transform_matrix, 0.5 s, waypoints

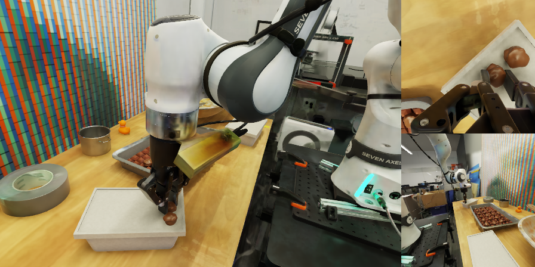R 401 370 74, 0 0 -100, 21 98 0, 20. Camera 213 680 414, 35 -83 -43, -90 -43 9
matrix: -0.977 0.212 -0.001 0.401 0.212 0.977 0.000 0.370 0.001 0.000 -1.000 0.074; gripper: 0.020

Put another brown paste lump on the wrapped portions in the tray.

matrix: -0.977 0.212 -0.001 0.402 0.212 0.977 0.002 0.372 0.001 0.002 -1.000 0.108
